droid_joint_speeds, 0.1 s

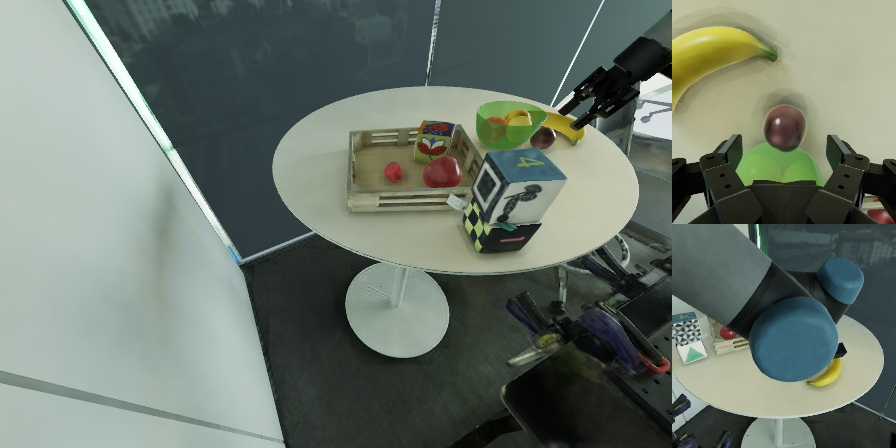R joints -229 -72 112 -125 -62 80, 526 -226 81, 31 36 -88, -77 64 -1, 72. Camera 218 511 379, 66 -24 -72, -42 -90 -9

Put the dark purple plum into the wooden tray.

[0.05, 0.11, 0.04, -0.18, 0.00, 0.06, 0.16]
